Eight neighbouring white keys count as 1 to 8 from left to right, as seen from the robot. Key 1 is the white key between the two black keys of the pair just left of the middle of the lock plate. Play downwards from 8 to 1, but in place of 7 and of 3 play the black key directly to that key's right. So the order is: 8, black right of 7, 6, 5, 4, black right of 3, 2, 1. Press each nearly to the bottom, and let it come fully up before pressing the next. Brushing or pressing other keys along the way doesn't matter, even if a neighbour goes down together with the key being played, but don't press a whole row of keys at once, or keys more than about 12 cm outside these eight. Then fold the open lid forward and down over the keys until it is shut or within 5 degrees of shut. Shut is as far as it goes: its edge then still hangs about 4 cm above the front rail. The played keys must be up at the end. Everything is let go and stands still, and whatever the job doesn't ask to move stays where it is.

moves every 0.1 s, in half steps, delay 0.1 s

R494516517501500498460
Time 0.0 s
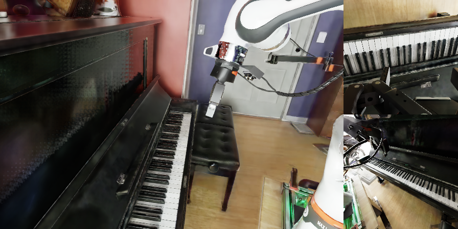C526 R535575405477595480479475406087e641483345

R491532535503498497460
R481562566508498493460
R476586592509494489460
R470610611513492486460
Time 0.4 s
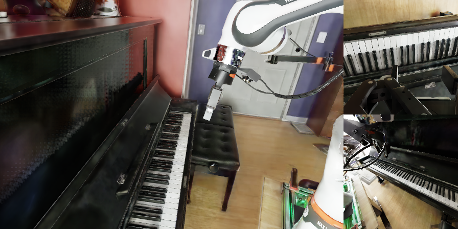C526 R534579409478596481478476405061e637482347

R465624627514490482460
R461636632515490481460
R458640633515490481461
R457644630514490482470
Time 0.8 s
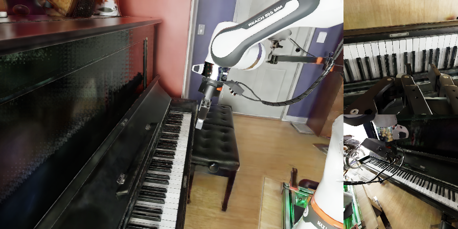C526 R532596424484598487479484403025e618479357

R455648625514492484480
R457652621514492484488
R457654616514492484500
R462650606514492484500
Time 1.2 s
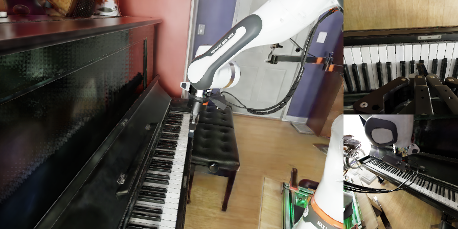C526 R528617439493600494481492402000e593484367

R464646596513492486500
R468628578509494491500
R471612566504496495500
R475584550
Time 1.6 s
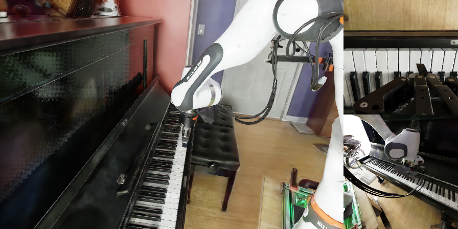C526 R525637450500600499484499401000e574494375

R479560541
R481534529
R482516520
R485506515
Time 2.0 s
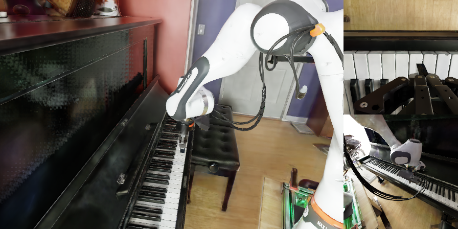C526 R524646454502600500484500401000e567501380

R486502511
R487502510
R490504509
R495504506
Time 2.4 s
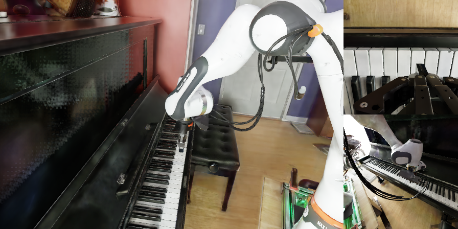C526 R523646455501600500484500401000e566502381

R498504504
hold
hold
hold
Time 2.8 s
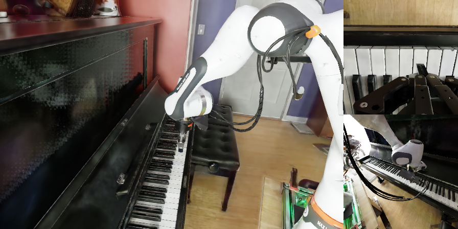C526 R522647456500600500485500401000e566503381

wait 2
R502514495
R506526492
R507536490
R509536489
R510532491
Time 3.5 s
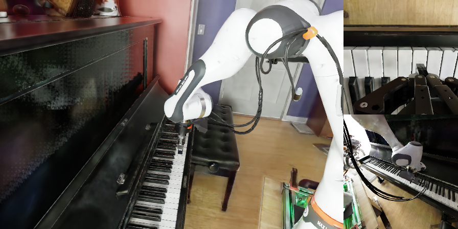C526 R522650455500600500485500401000e565504382

R509526495
R506520496
R505518498
R503518497
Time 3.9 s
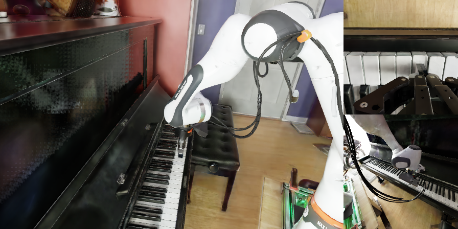C526 R523654455500600500485500401000e563506383

R503518497
R503516497
R501512498
R501512498
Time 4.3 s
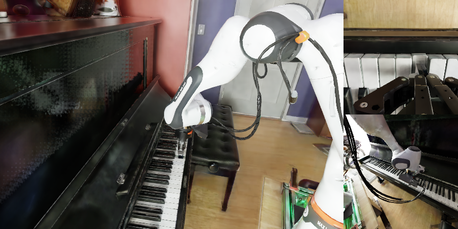C526 R523655455500600500485500401000e563507384

R501512498
R501512498
R501512498
R501512498
R501512498
R501512498
R501512498
R501512498
R501512498
R501512498
R501512498
R501476498
R503440499
R472436494
R447434487
R455450484
R455472482
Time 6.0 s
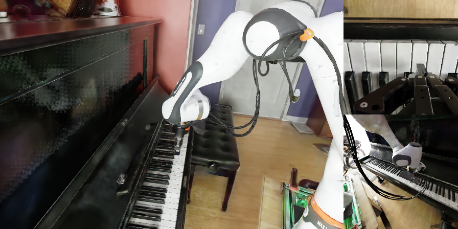C526 R517650455497600500485500401000e564505382

R463492486499500493500
R477514492499500493500
R491532496500500491500
R501536498500502491500
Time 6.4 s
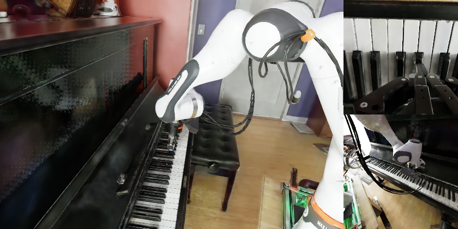C526 R510649453497600500486500401000e562506381

R504530502499502493500
R503520503501504494500
R500512504
R500500500500500500500
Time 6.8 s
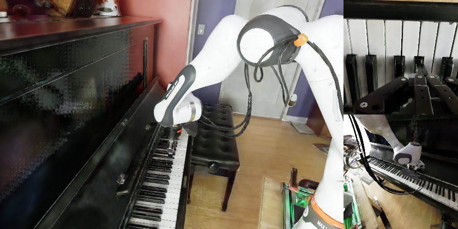C526 R511652453498600499487499401000e560508382

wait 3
R502480501501502498500
R501460503502504496500
R523456482
R549456458
R566460442
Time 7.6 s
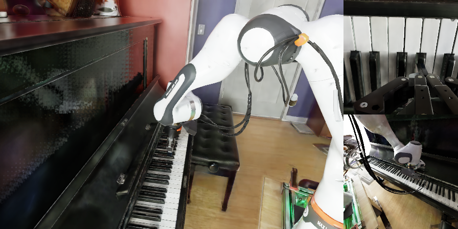C526 R510651453498600500486500401000e561507381

R578484429
R580504424
R564504441
R542514455
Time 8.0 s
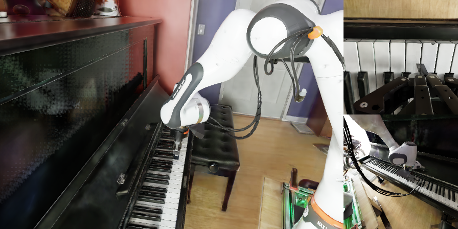C526 R519651447499600500485500401000e564503379

R522518470
R511514481
R508514486
R508512493
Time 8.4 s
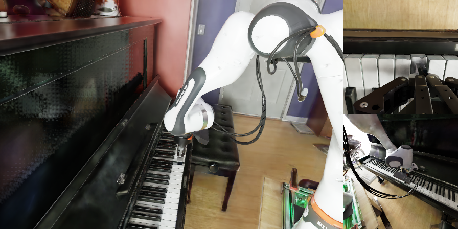C526 R522655443500600500485500401000e564503378

R508512493
R508482493
R508450493
R505456469
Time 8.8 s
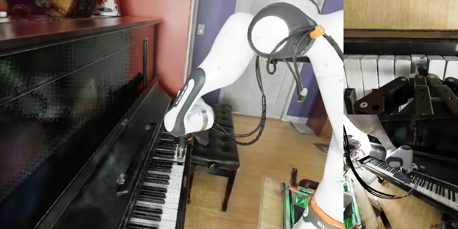C526 R522655443500600500485500401000e564503378

R503464444
R507492440
R513514451
R513518471
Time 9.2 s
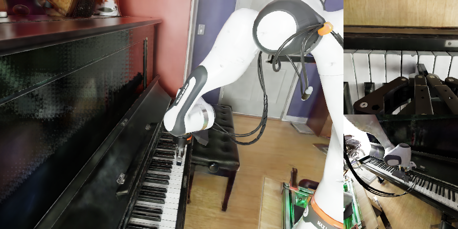C526 R520653439499600500486500401000e565501376

R514518484
R510516491
R508514493
R508482493
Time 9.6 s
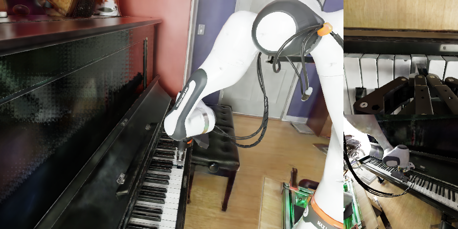C526 R521655437499600500487500401000e564502376

R508450493
R505456469
R501466444
R507492440
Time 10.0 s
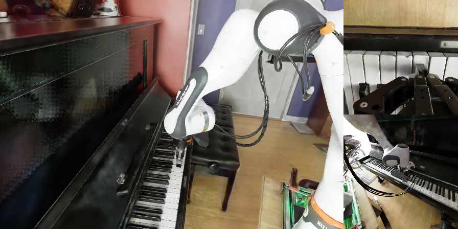C526 R520653437498600501486501401000e565501375

R513516451
R515518472
R515518485
R512516492
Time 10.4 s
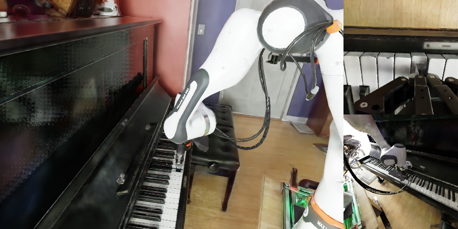C526 R520654431499600500487500401000e565500373

R510514493
R510476493
R510440493
R480436491
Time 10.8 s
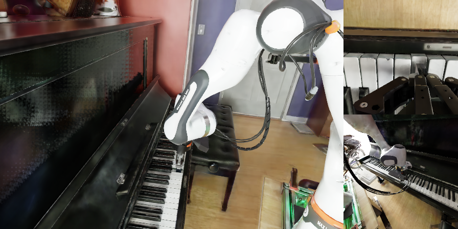C526 R520654431499600500486500401000e564500373

R452436485
R452452481
R449476482
R453494488498502495500
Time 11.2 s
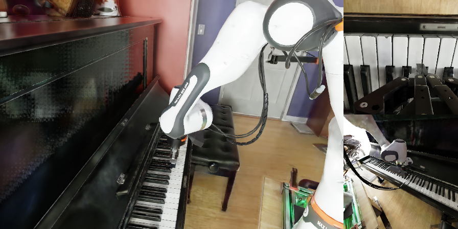C526 R512648431497600501486500401000e566498371

R470516493499502493500
R484536497499502493500
R497540497500502491500
R503534499499502493500
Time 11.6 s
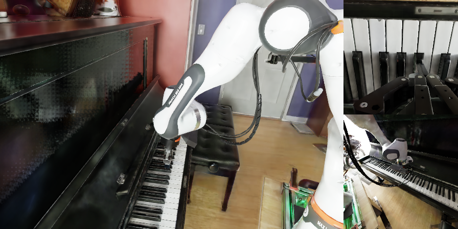C526 R507650429497600500486500401000e563500371

R502524501
R499516502
R499486502
R500458500
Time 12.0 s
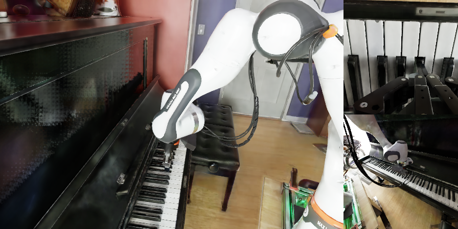C526 R507652429499600500487500401000e561502371

R524456480
R550456457
R567460442
R579484430
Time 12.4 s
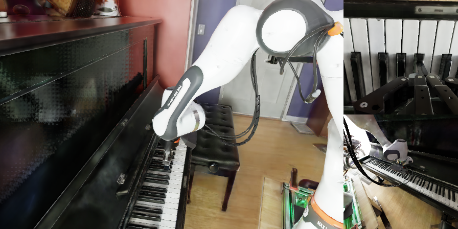C526 R508650429498600500486500401000e563500371

R582504429
R567506444
R544516460
R523520473
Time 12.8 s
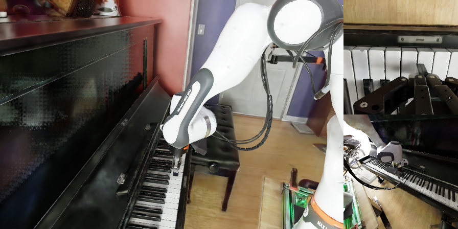C526 R517652421500600500486500401000e566497369

R510516483
R509518489
R510516493
R509516495
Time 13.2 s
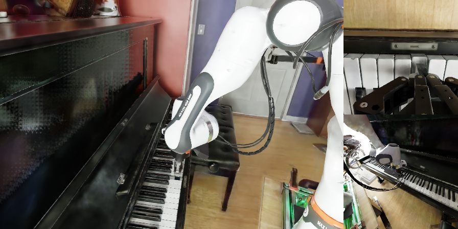C526 R518655419500600500486500401000e565498369

R500500500
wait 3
R507476494
R512452492
R508458467
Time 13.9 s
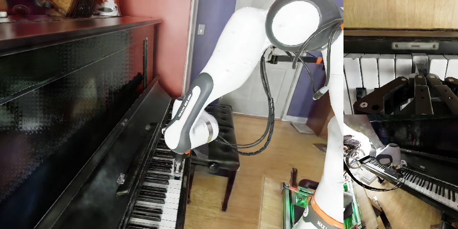C526 R518654420499600500485500401000e565498369

R506468442
R511494441
R514516454
R516520474
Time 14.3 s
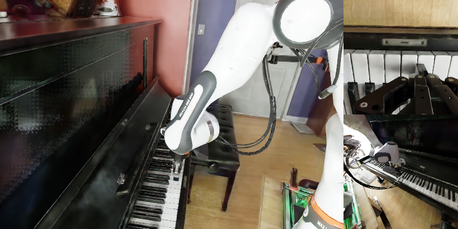C526 R517653415499600500486500401000e566496367

R514520489
R511518494
R509516495
R509474495
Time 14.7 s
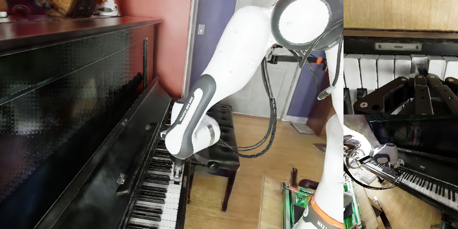C526 R517655413500600500487500401000e565497367

R509434495
R509434495
R509440489
R516458483
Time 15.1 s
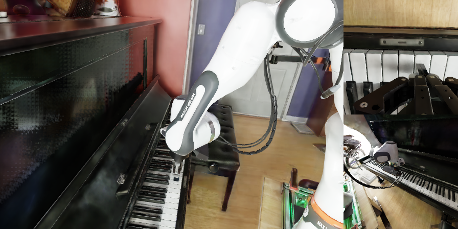C526 R516651415499600501486501401000e567495366

R522474481
R521482483
R521484483
R515484485
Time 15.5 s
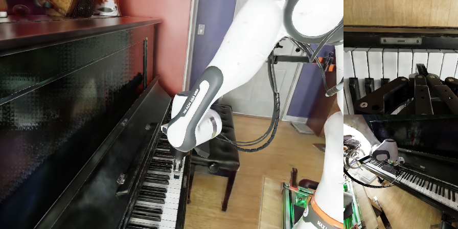C526 R517648414499600501486500401000e570493365

R509486489
R504490495
R501496498
R499500502
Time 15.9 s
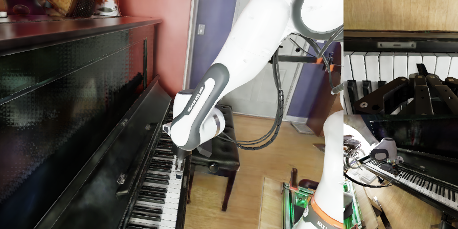C526 R519646412500600500485500401000e572492364

R498504504
R498504504
R498504504
R498504504
R498504504
R498504504
R498504504
R498504504
R491482505499512502540
R486460507496522505540
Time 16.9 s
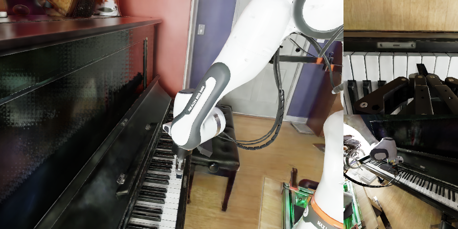C526 R519646412500600500485500401001e573491364

R472422514493542510540
R461388518489556515535
R448360527487570520527
R441344533483578523518
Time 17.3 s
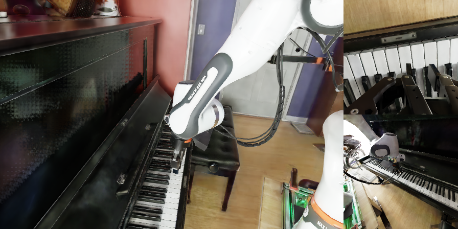C526 R515638416496600498464497407033e577489363

R435344543482582525509
R430348550482584525500
R422360557480584524500
R415370563480586524500
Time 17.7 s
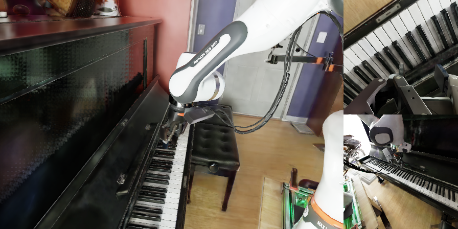C526 R506615425483599496431486429047e588484363

R406384572480586524500
R399394580480586524500
R389414586479586523500
R379434595479586523500
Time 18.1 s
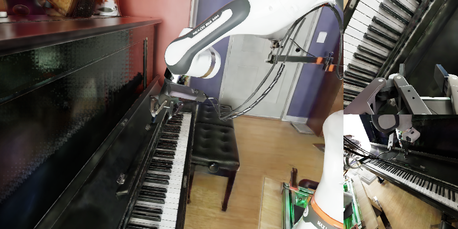C526 R494597436470595499410472466047e590483364

R374474595480578520500
R373506592484570517500
R385540576489546510500
R395560563493526506500
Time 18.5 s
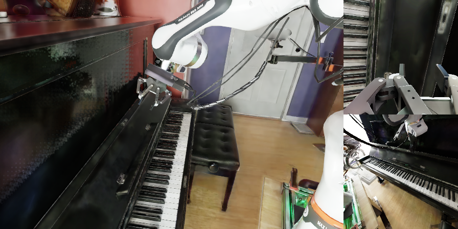C526 R479589448461592504408461505047e581487366

R413566547497514503500
R427564535498508504500
R443552525498506504500
R452540518498504505500
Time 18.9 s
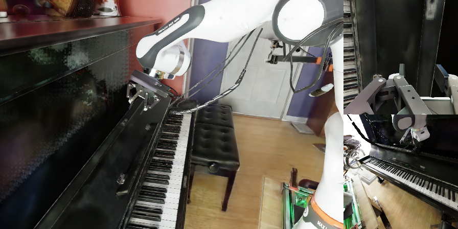C526 R470598454462592506408462512047e569495369

R465526515499504506500
R473516512499504508500
R476506509499502508500
R479502508499502508500
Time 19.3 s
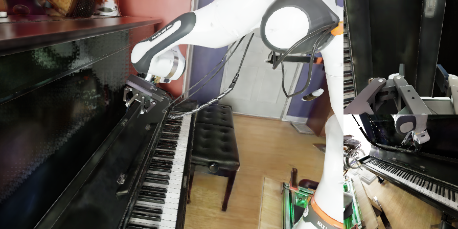C526 R467602455463593506408462512047e565498370

R479502508499502508500
R480502506499502508500
R484504506
R489504506
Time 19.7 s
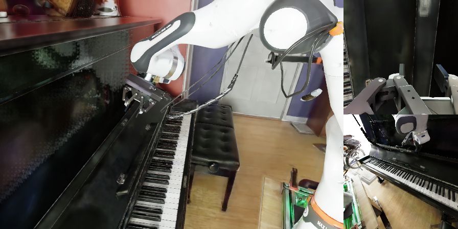C526 R465602455461592506409460514047e565499370

R494504504
hold
hold
hold
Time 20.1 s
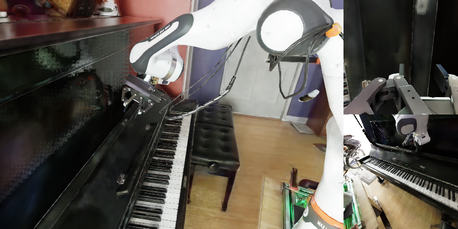C526 R464603456460591506410459514047e564499371

hold
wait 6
R503498499500500500460
R503498499500500500460
R505496498500500500460
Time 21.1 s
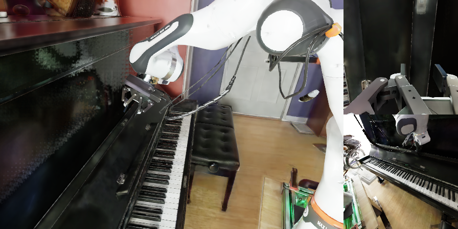C526 R464603456460591506410459513039e564499371

R505496498501500503466
R506492496500500504471
R510490498501500507471
R513488495502500510471
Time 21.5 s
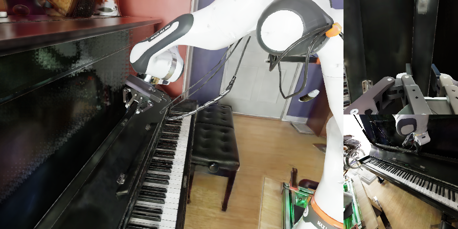C526 R464603456459591506410459514029e564499371

R518486495501500512490
R522482495503500512490
R527480494502500514490
R534476493502500514490
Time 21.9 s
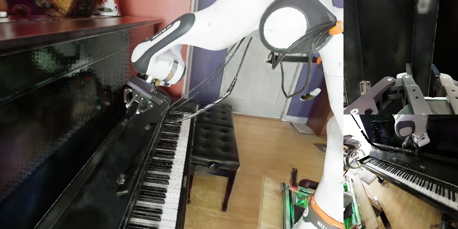C526 R464603456455589507412454513028e565499371

R541474492502500516490
R553468489502500521490
R565464487502498525490
R583458485503498532490
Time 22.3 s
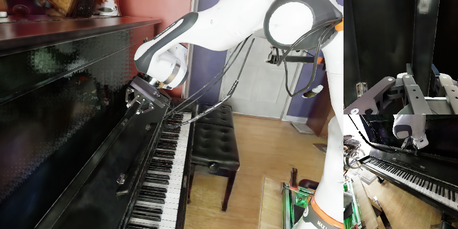C526 R465602456447584509417446512027e568497371

R600456483504498539490
R616456480506500544490
R628460478507500547490
R635468477509500548490
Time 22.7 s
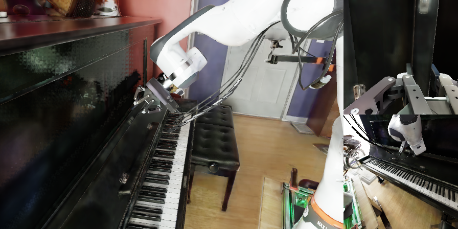C526 R471598455430570510430429511027e576492372

R640476477508500550490
R644488477508500550490
R645498475508502550490
R642508476509504548490
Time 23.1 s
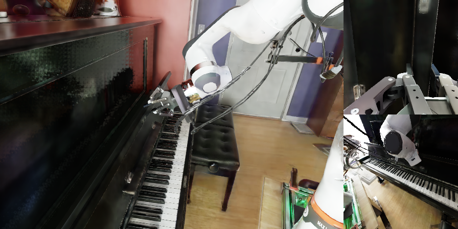C526 R483594453412547511453412507027e586487372

R635514477509504543490
R612518480506504531490
R598522482504504526490
R579522485504504521490
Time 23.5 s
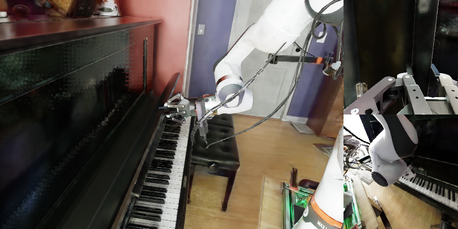C526 R497594451404524513476403503028e591486375

R565520487502504521490
R558520489501502518490
R549516489501502512490
R544516489500502509490
